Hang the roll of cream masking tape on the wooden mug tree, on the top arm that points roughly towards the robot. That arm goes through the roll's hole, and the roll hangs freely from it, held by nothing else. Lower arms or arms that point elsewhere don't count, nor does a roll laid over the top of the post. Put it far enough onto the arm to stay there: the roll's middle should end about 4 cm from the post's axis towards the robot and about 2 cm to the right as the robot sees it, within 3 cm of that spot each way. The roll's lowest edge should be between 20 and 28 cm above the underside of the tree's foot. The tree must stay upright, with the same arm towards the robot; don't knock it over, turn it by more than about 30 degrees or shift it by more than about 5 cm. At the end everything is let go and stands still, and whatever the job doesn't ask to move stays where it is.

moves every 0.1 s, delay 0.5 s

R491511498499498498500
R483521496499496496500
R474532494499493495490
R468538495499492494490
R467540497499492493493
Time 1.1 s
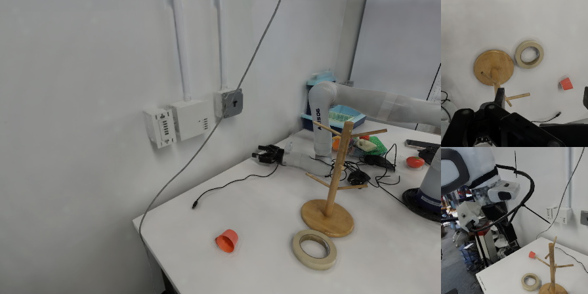C527 R604537343473596506420481443087e675454234

R475530500500494495500
R476529501500494495496
R475528502501493494500
R471531502501492494500
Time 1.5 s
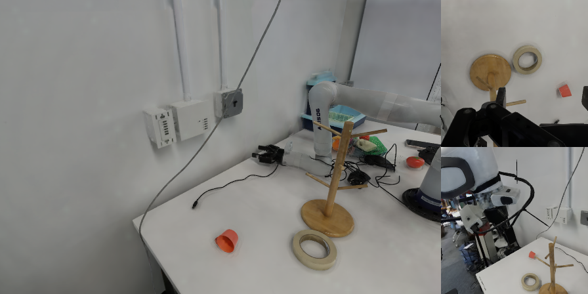C527 R600542341476597503422482441080e673453237

R476524504501493495500
R475527505501493495500
R475530506500493494500
R472534505500492493500
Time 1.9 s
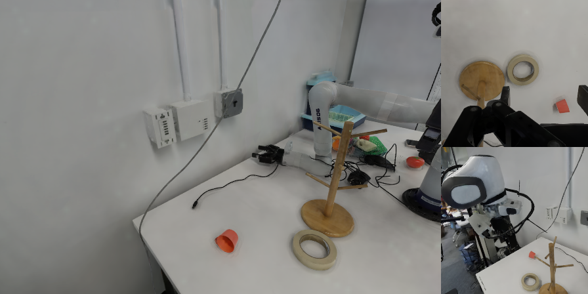C527 R593553338482598499425485436075e666453243

R476527506501493495500
R475529507501493495492
R474531507501493495492
R472535506500492494493
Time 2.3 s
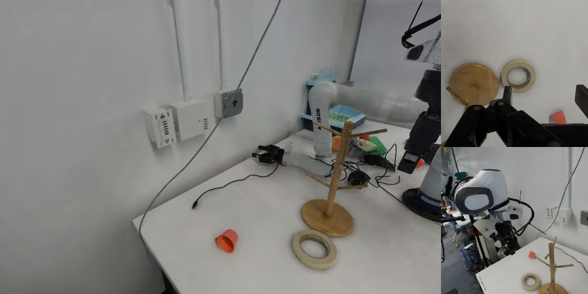C527 R586562337487599496428488431072e660453249

R476528506501493495500
R475531507501493495494
R475533508500492494495
R473537508500492494500
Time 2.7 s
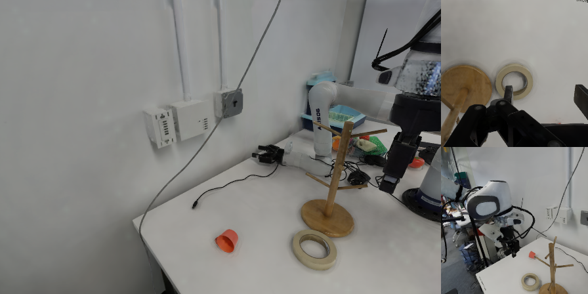C527 R580571336492600494432491427067e652455255

R477530508500494495500
R477532509500493495495
R476535510501493495495
R475539511500492494500
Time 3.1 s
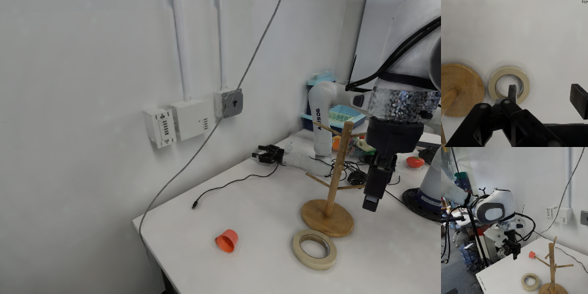C527 R574581335498600493437493423061e644458262

R478531510501493496500
R479534511500493495500
R479536512500492495500
R478541513500491494500
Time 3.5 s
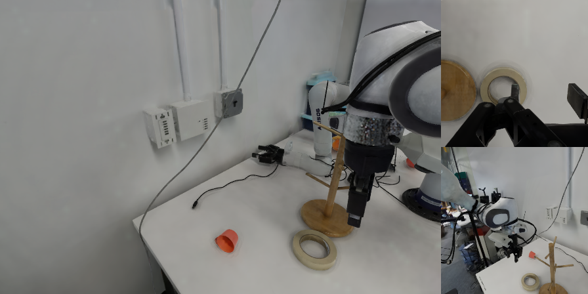C527 R568591335505599491442495419056e635462268

R482532511500493495500
R483535512500494496500
R485536514499494496500
R486538515499494496500
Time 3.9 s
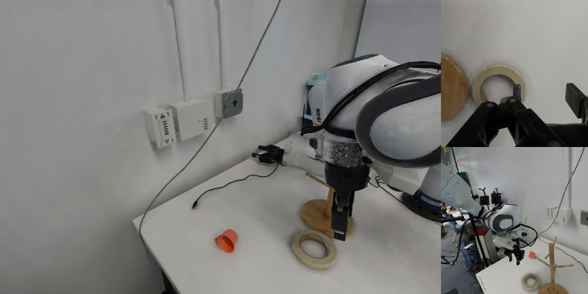C527 R563601336510599490447497416054e627469274

R487532513500495497500
R489529513500496498500
R491525513500497499500
R492521513
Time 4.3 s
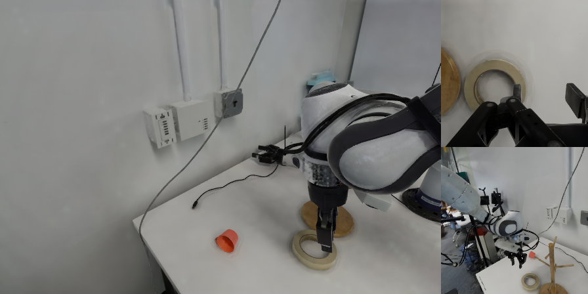C527 R559612337515598490451499413054e619476279

R494518513
R495515513
R495513512
R495511512
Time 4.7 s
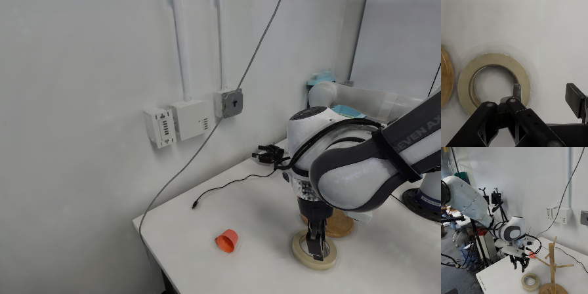C527 R557623340518598490454499411054e614484283

R495510511
R495510511
R496510511
R496507510
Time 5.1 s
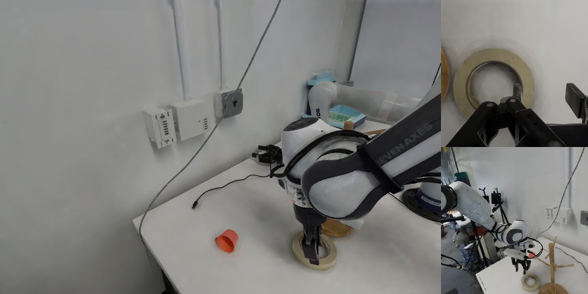C527 R556628341519597489454499411054e612489285

R496504508
R496502507
R496500507
R497500507
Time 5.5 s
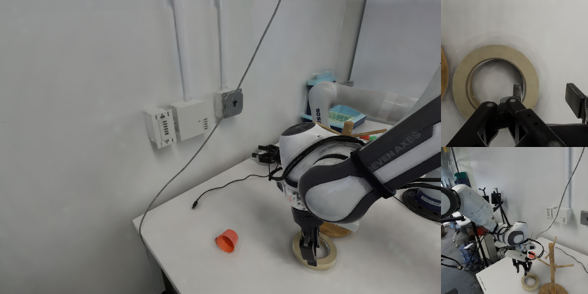C527 R556631342519597489454499411054e610491286

R497500506
R498500505
R499501504
R499501502
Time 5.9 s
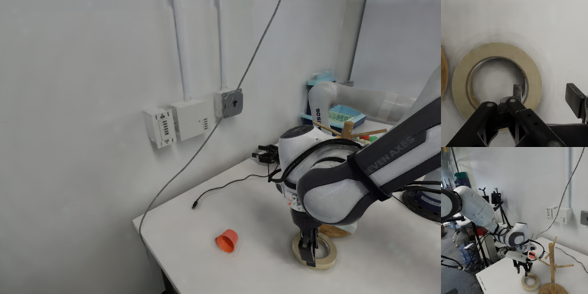C527 R556633343519597489454499411054e610492287

hold
hold
hold
hold
